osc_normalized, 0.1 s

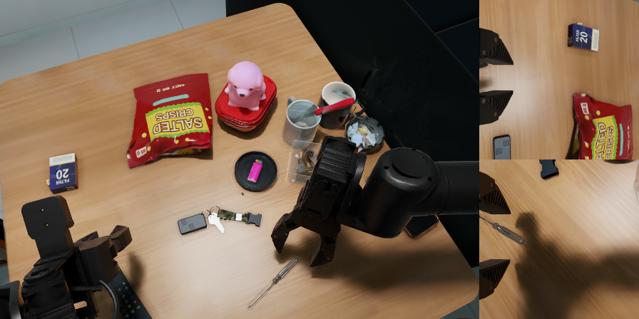R 263 -88 58, -26 22 -94, -64 -77 -1, 61. L 382 247 123, 50 0 -86, 0 -100 0, 35. Camera 163 61 777, 41 -12 -90, -29 -96 0

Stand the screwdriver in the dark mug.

[-0.005, -0.003, -0.006, 0.000, 0.000, 0.000, -0.10, 0.000, 0.000, 0.000, 0.000, 0.000, 0.000, 0.33]
